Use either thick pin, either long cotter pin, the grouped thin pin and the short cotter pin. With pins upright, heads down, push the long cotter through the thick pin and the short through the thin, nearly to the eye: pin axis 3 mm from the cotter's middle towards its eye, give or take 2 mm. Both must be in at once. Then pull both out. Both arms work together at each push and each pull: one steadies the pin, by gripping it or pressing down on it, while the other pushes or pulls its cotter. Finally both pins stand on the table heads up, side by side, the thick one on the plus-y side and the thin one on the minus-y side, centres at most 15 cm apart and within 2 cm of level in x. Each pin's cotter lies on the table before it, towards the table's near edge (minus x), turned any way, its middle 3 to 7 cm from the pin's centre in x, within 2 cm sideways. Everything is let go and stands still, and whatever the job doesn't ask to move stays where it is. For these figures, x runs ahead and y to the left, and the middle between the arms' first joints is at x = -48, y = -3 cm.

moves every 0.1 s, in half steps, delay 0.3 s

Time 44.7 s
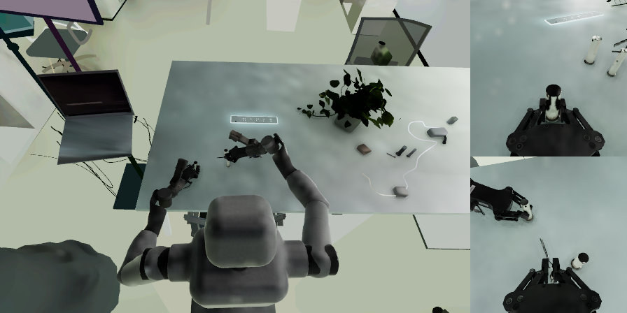C556 R494765422423561517521500598007e585727343 L459781418542532585590500456019e415750283

R459520486 L498496494502496500490
R469512489498496500500 L496494498
R473510489 L500496498
R476506493
R478506493 L500496500
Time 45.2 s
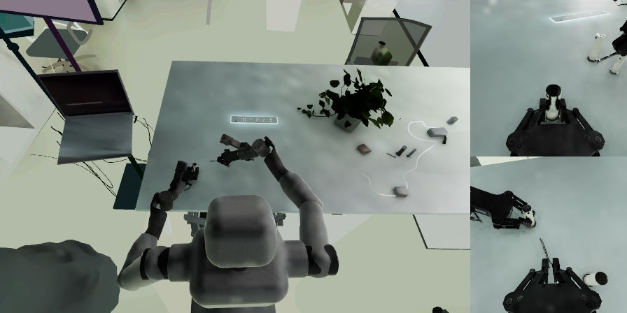C556 R485770420423562515519500598007e580728343 L458781417538532587591500459019e415750281

R480506493500496502500 L500498500
R482506493 L498500500
R482504493
R482502493 L498500500e510506496
R484500495 L500502500e510506496
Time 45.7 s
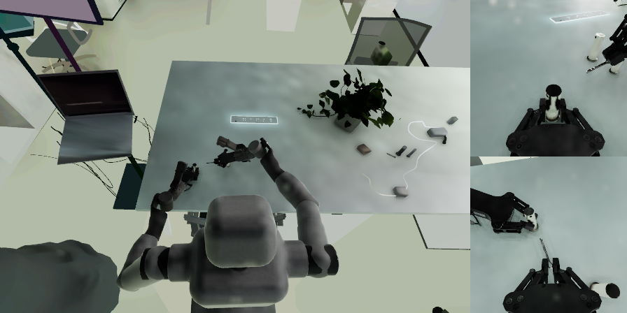C556 R482773419423562514518500598007e577728344 L458781416538532587591501459019e416751280

R490500494
R492498496
R494496496
R494496496
R494496496
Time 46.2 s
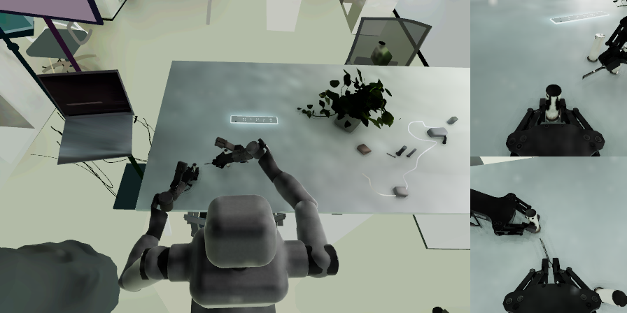C556 R480773419422562514518500598007e575729344 L458781417538531587591501459019e417751280

R494496498
R496496500
R498496500
hold
hold
hold
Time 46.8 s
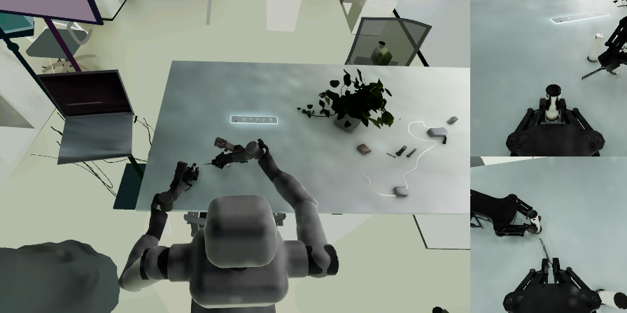C556 R479773419422561514517500598007e575729344 L458781417538531587591501459019e417751280

R486498497
R476498495
R472496493
R480500497
R484502499
R488502499
R488502499
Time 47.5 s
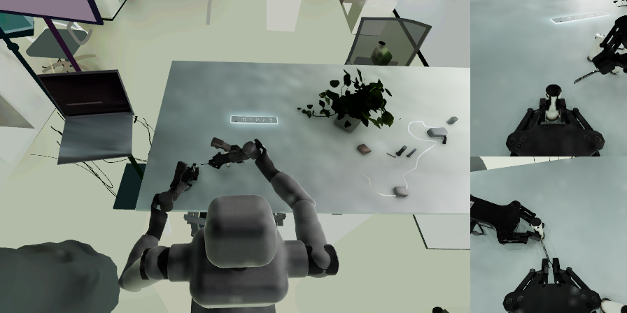C556 R474772418422561513517500599007e573728344 L458781417538531587591501459019e417751280

R492502500
R492502500
R492502500
R492500498
R496502500
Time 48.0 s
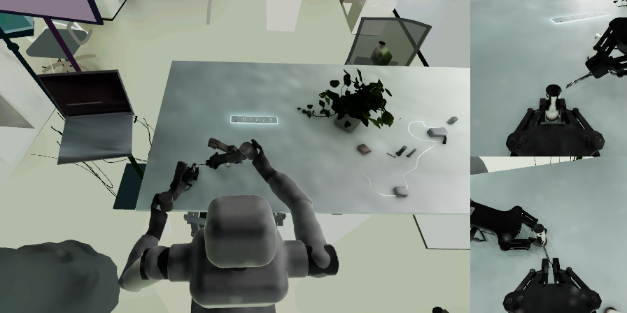C556 R472772417422561513517500599007e571728344 L458781417538531587591501459019e417751280

hold
Re502492506
Re504492506
R504502502
hold
